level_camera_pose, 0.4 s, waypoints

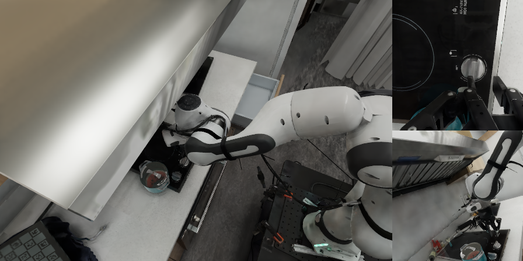R -42 794 415, -7 100 1, 92 7 -38, 29. Camera 1065, 0 83 56, 100 0 0
R489699354493600501592507462029

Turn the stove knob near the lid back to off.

R488699354492600501592507462029
